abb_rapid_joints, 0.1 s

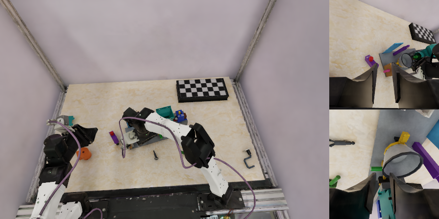R joints 50 124 106 -64 7 -69, 323 3 97, 17 5 -98, 87 47 17, 30. L joints 2 39 32 -7 15 -26, 290 255 235, 93 -24 -26, -9 -87 49, 32. Camera -131 -43 983, 56 -3 -83, -6 -100 0
T_ROB_R: MoveAbsJ [50.4,123.6,106.3,-63.7,6.9,-68.6], vmax, fine, tool0;
T_ROB_R: g_MoveTo 30.2;
T_ROB_L: MoveAbsJ [1.6,39.4,31.7,-7.0,15.4,-25.9], vmax, fine, tool0;
T_ROB_L: g_MoveTo 31.8;

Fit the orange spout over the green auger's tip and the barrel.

T_ROB_R: MoveAbsJ [50.8,121.8,106.5,-64.2,6.9,-68.3], vmax, fine, tool0;
T_ROB_R: g_MoveTo 30.4;
T_ROB_L: g_MoveTo 30.9;
